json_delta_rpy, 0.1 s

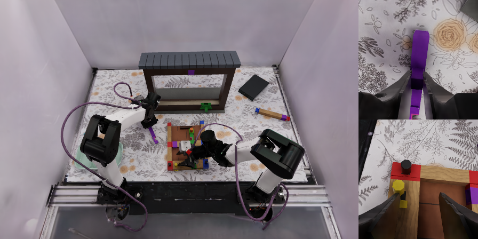R 149 45 51, -7 93 -35, 99 11 9, 48. L 344 202 32, 41 23 -88, 51 -86 2, 14. Camera -179 23 949, 51 2 -86, 0 -100 -2

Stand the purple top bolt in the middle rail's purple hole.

{"right": {"grip": 0.51}, "left": {"grip": 0.00}}
